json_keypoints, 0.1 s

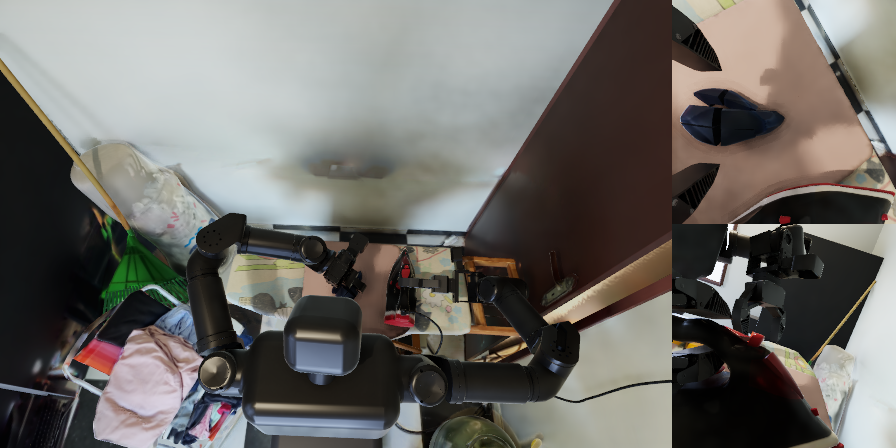R 323 -234 140, 7 99 -11, 33 -13 -93, 28. L 343 -58 86, 21 -14 -97, -53 -85 0, 94. Camera -135 -25 1252, 52 1 -86, 4 -100 1
{"right": {"points": [314.5, -352.8, 153.8, 315.4, -230.7, 162.3, 331.4, -237.1, 117.7]}, "left": {"points": [318.5, -42.1, 202.6, 313.1, -106.8, 86.6, 373.9, -9.8, 86.1]}}

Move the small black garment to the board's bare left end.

{"right": {"points": [309.8, -370.1, 176.8, 315.0, -249.8, 174.8, 325.7, -252.2, 158.0]}, "left": {"points": [329.3, -57.8, 163.8, 325.9, -122.0, 47.5, 382.5, -22.5, 47.2]}}
